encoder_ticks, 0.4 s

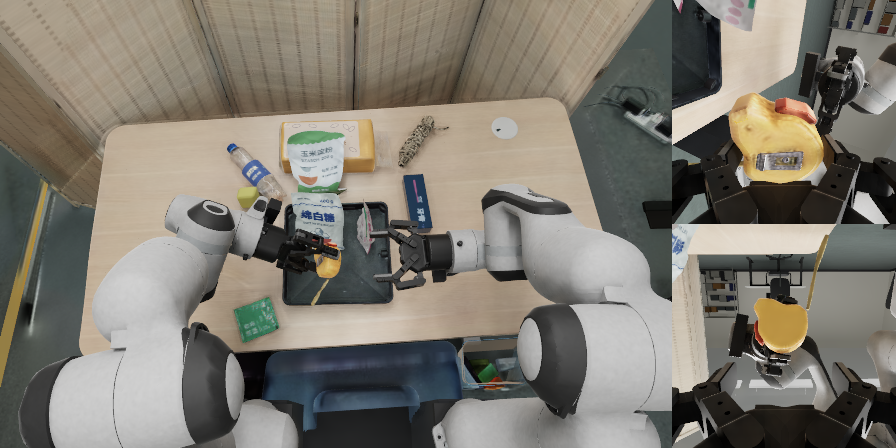R joints -3 2 -2 -154 83 87 -22, 344 -20 259, -5 100 0, -100 -5 0, 85. L joints -5 -5 12 -151 -61 98 -2, 337 79 239, -21 -91 -36, 15 -40 90, 69. Camera 34 48 1194, 38 1 -93, 0 -100 -1
2015,2075,2031,292,2994,3040,1799,85,1992,1986,2184,334,1353,3158,2027,69

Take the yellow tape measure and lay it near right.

2015,2075,2031,292,2994,3040,1799,85,1987,1951,2185,318,1319,3136,2038,28
